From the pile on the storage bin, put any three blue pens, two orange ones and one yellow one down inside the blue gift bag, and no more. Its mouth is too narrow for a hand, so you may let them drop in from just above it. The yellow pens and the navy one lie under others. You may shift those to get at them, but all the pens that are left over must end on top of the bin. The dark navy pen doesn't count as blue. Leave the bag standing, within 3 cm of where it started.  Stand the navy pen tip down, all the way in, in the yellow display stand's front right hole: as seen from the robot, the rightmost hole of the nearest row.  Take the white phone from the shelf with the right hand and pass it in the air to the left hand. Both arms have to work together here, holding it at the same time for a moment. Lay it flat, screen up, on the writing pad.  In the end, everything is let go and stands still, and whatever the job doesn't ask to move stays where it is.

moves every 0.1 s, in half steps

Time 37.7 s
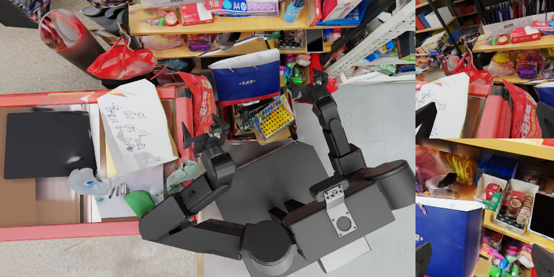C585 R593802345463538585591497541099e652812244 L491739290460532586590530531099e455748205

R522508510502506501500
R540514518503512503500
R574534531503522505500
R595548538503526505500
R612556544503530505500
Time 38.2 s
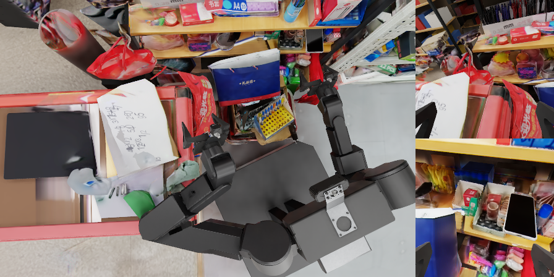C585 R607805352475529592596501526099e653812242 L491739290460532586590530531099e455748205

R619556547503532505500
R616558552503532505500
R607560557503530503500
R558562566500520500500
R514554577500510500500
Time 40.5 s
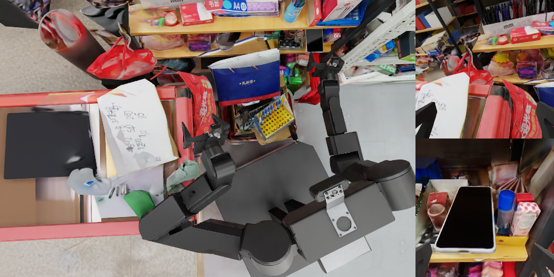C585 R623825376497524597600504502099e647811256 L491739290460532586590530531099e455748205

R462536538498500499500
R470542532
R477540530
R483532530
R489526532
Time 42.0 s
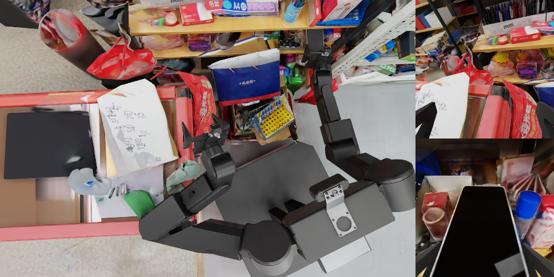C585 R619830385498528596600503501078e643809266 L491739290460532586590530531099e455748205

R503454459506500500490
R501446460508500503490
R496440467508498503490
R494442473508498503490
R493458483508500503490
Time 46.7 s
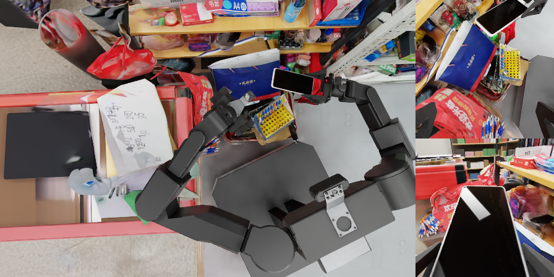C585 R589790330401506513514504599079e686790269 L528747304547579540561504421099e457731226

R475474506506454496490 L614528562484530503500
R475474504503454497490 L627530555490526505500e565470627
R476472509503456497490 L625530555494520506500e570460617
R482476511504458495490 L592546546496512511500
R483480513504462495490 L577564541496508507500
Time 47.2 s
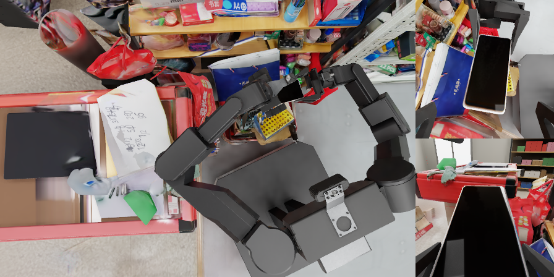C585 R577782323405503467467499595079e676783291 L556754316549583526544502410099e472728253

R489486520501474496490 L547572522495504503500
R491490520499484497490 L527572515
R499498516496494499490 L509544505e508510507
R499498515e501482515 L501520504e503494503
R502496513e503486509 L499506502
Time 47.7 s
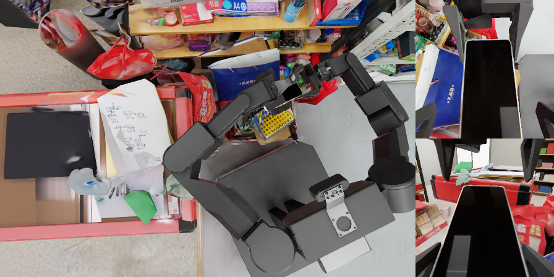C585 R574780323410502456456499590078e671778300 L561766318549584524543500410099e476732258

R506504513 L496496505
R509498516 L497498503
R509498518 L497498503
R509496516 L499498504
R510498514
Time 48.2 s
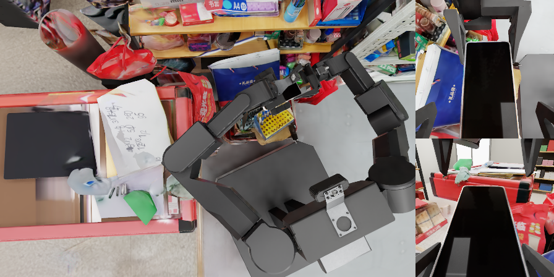C585 R574780324410503456456499590078e671777301 L561765318549584524543501410099e476732258

R508500507
R507500504
R505500504
R506500502
R505500504
R506500502
R506500502
R506500502
R506500502
R506500502
hold
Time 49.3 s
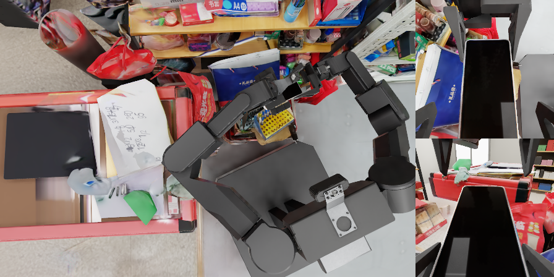C585 R575780325410503457457500590078e672777301 L561765318549584524543501410099e477732258

hold
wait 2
L506518502
L511536504
L518554504
L521566501
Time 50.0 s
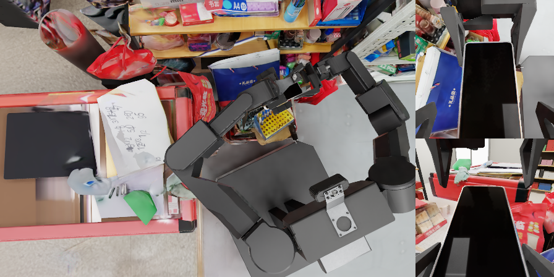C585 R575780325410503457457500590078e672777301 L563770320549583525543502410099e478734259

L518560498
L511548498
L506538502
L504538501
L503530499497500501460
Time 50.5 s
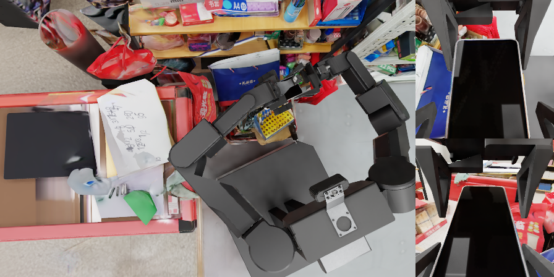C585 R575780325410503457457500590078e672777301 L566778320549584525543501410092e480738261

L501520496497500501460
L501512498497500501460
L501510498497500501460
L501510498497500501460
L499510497499498502460
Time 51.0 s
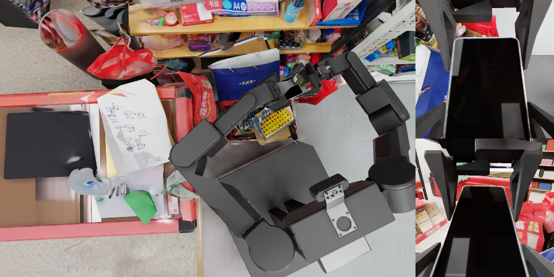C585 R575780325410503457457500590078e672776301 L566779320549584524543501410078e481739261

L499510497
L501508496
L501506498
L501504498
L501504498
L501504498
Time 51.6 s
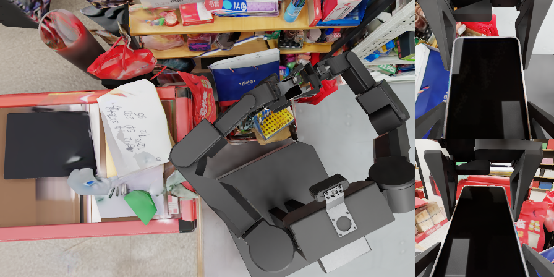C585 R575781324410504457457500590079e672776301 L566779320549584524543501410078e481739261

hold
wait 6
R498498499500500500522
R498500499500500500522 L501504498
R500500500500498500520 L501504496
R500512494502496494500 L502490501
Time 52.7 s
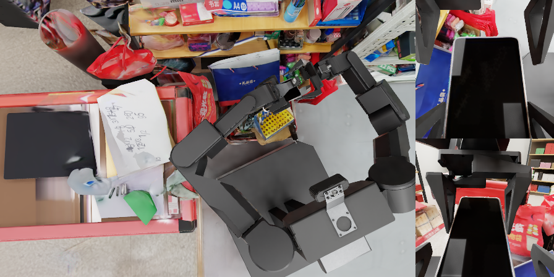C585 R575779325410501457457500590099e672776301 L566783319547585522544499410078e481741261

R498512499 L501482504
R499510497 L500484506
R500506500 L497484508
L498488506
L499492504
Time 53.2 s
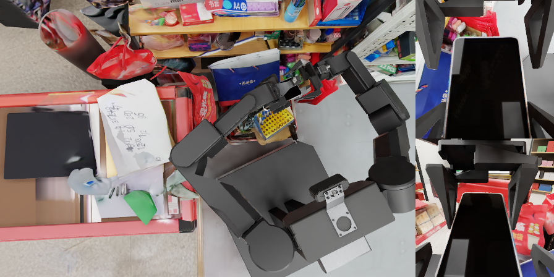C585 R575779324410502457457500590099e672776301 L566781320548585524544500410078e480739260

R515518507 L484482492
R529536514 L465464484
R522556516503506491500 L433442473501496498490
R506572500504506482500 L410434467503490499490
R475578466508500471500e507496498 L389444465505478497490
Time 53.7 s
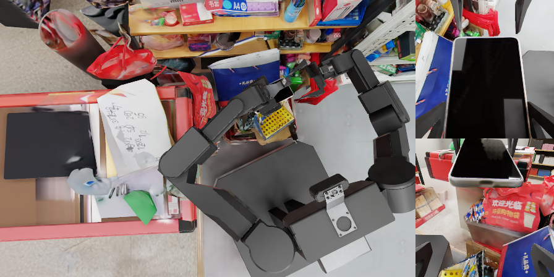C585 R580790329409516461460499592099e673777300 L553770316547584526549500413078e471735251

R451574450512498464500e508478513 L384454463505468497490
R441574419519488456500 L378466461503462497490
R446558433525492456500 L380468462506460496490
R428542425520494467500 L382472462506458496490
R409536412513492475500 L381478458502458494490
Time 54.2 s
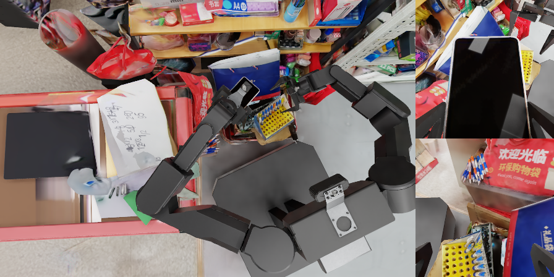C585 R567811317424557468462501592099e669776303 L522760309536581547577503436078e457730225

R387524403508490484500 L381488458502458494490
R354510388504488495500 L379496459502458494490
R344502380503486499460 L377506458501458496490
R356510388504488493460 L376510460502456494490
R363518399504490493460 L376518460501458496490e494506405
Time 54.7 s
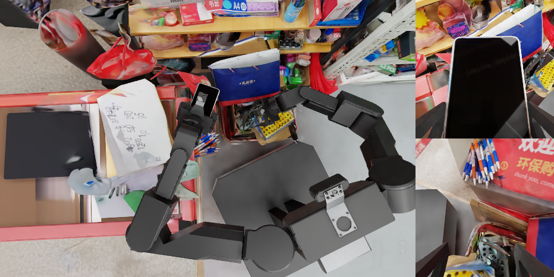C585 R543820300436571472461501592057e649785303 L491758301519577561595501469078e451727201

R362522403504490493465 L375526458501458496490e500506413
R373540413503492491481 L372534461502456494490
R384548425503494492494 L361538462501454498490
R410540440500496494500 L359540461501454498490
R426528450499496496500 L362542460501456496490
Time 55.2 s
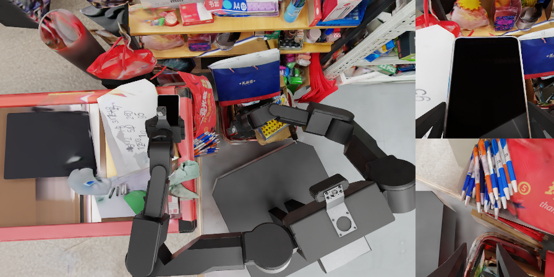C585 R523832288445580475459500591029e627791299 L462763294499573569600498503078e452727184

R447506463 L369540458499458496490
R458490467497496503500 L374536460499458496490
R465480471496496507500 L405528468499468496490
R466480470496496507500 L429526472499476497490
R466480470497496508500 L462518481498486499490
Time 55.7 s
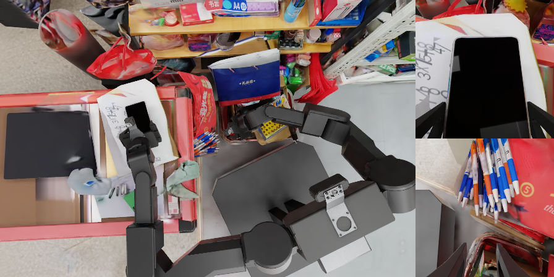C585 R521834287446580475459501591029e624791298 L440768289483571568596496528078e453726179

R466480470497496508500 L482514485496494499490
R473482474498496506500 L493510489
R486492485 L491510490
R495498496 L491510490
L491508490
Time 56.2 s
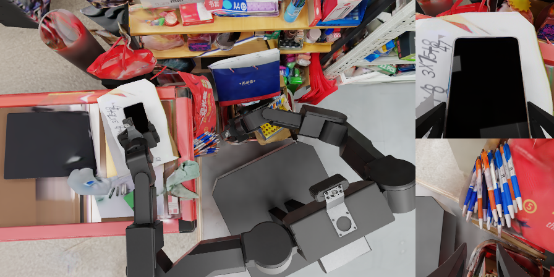C585 R517832284445579474457500590029e621792297 L439768288482572567595496530078e453726179

R497498497 L494508492
L496504492
L497502497
hold
hold
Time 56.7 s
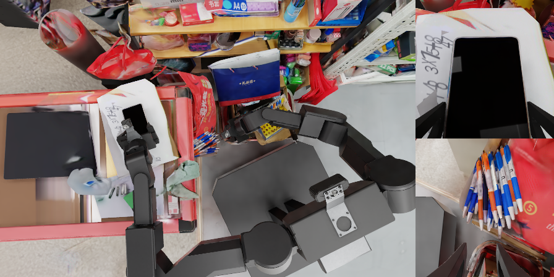C585 R517832284444579473457500590029e620792297 L438769287482572567595496531078e453726178

hold
hold
R482502504503494499487 L503518499
R462504506507490498487 L503534499
R446504516512488496492 L501548496
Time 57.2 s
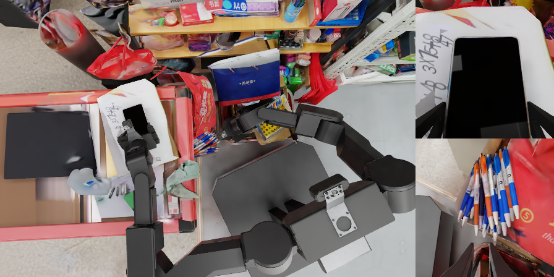C585 R512832284446580473453497588015e615789298 L438772287482571568595495531078e453727178

R444504515510488495500 L501552496497500501490
R449512519511488493500 L503542499
R453516520511488493500 L506536500
R466528520508492494500 L505524504
R477540518506496496500 L504522506
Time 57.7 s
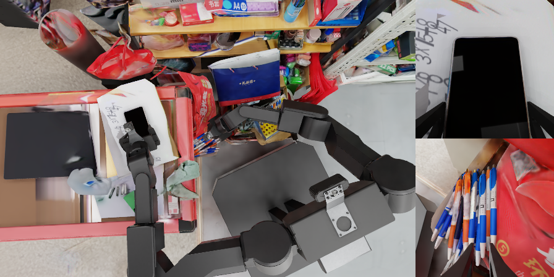C585 R500834287449582474444491582015e599781301 L437778286481572567595495532078e453728178

R497552516502500494500 L507520504
R506552515500502494500 L507516504
R507530511 L505510504499502502522
R504512506 L507510504499502502522
L506510502497502501521
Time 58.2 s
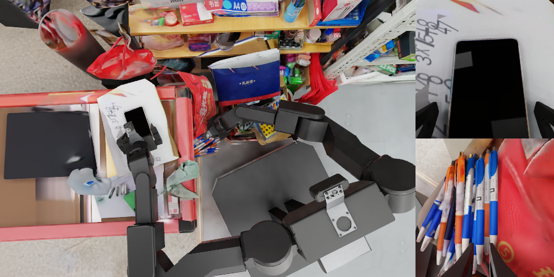C585 R500842288451583474444492582015e596780300 L437779287481571568595496532097e453728179

L509512503
L506508502
L502506501
L502504501
L505486497
L506468494
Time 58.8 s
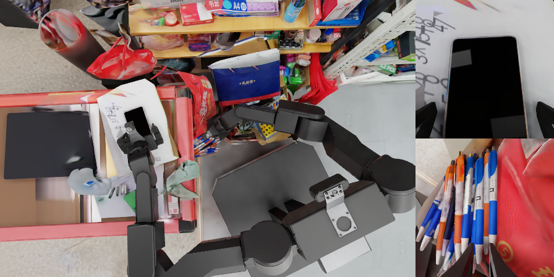C585 R500842288451584475444492582015e596780300 L438779286481572566595496531099e453728179

L508440488
Re497488508 L509416486
Re497488509 L503398486508500503500
R503500505 L502396488508500503500
R504502506 L506414489506500500500
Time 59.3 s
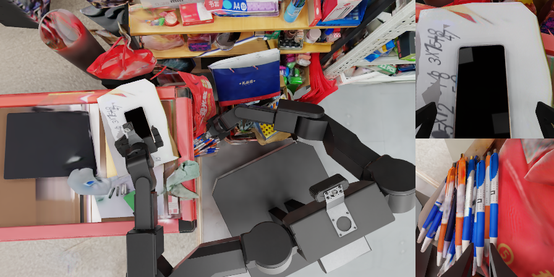C585 R499841288452584474443492582015e595778301 L440766283482574565595496531099e453724175

R503502503 L505428491508500501500
R505502504 L503454492506500502500
R505504504 L500468494
R505504504 L499476497
R505504504 L499476497
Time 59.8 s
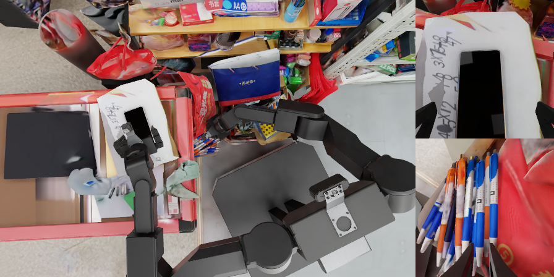C585 R499841288451584475443492582015e595778301 L440761283482573565595496531099e454723174

R505502504 L499476497
R504502506 L499476497
R504502506 L499482497
R504502506 L499490497
R503500505 L500496500
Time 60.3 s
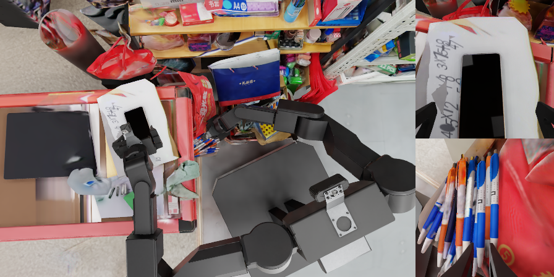C585 R499842287452584474443492582015e595778301 L440759282481572567595496531099e454722173

hold
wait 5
R506508502503500499500
R509516503
R509522503
R511526506
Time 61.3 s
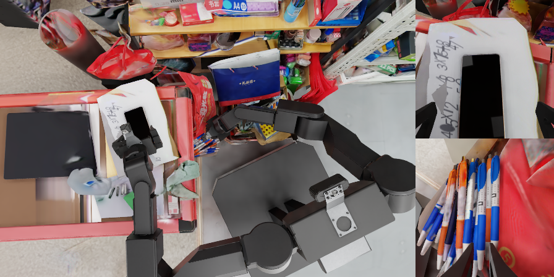C585 R499842287451583474442491581015e595778301 L440758282481572567595496531099e454722173

R510530508
R511530506502502494500
R508522503502502494495
R504514499501500496495
R504512499501500498495
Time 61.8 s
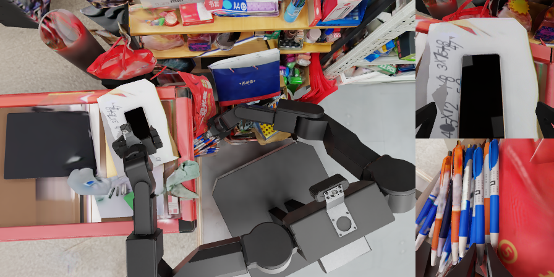C585 R500845289452584475443492582010e595778301 L440758282481572567595496531099e454722173

R503510499501500498495
R503508497501500498495
R503508499503500499495
R501506496501500498495
R501506496501500498495
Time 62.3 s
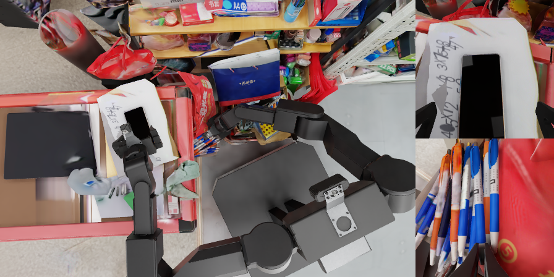C585 R500845289452584475443492582006e595778301 L440758282481572567595496531099e454722173

R501492496500500500506
R501478496
R503462497
R501446496
R509448505
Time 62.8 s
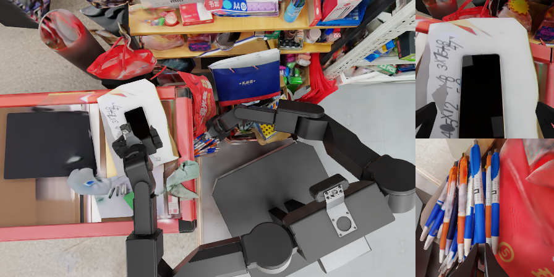C585 R499839287453585476442492581006e595778301 L440758282481572567595496531099e454722173

R519458519e533490528
R526482530e532490525
R525496538
R519498530
R516498527
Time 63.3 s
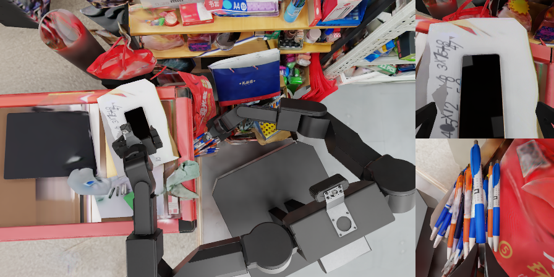C585 R500836286452584474442492581006e597777303 L440758282481572567595496531099e454722173

R516498527
R516498527
R515500524
R509500511
hold
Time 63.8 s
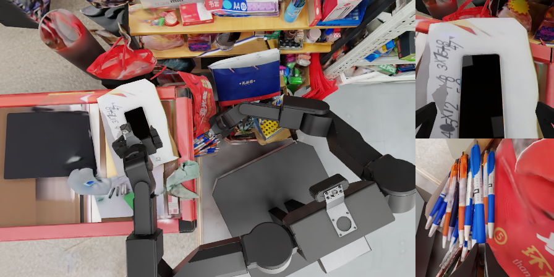C585 R502836290453585476443491582006e600777304 L440758282481572567595496531099e454722173

R499496497
hold
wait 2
R521488507
R540474513
R569458532502502501500
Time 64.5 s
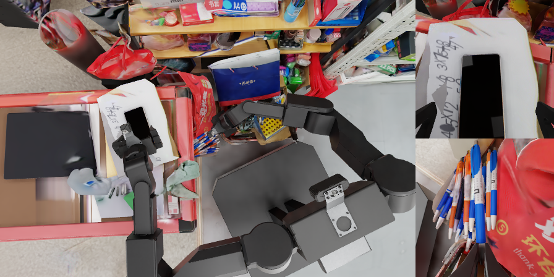C585 R507832292453585476443492582006e605777307 L440758282481572567595496531099e454722173

R586448540502504501500
R593444550505508504500
R593448555505510504500
R591456562507514504500
R586464576511518504500
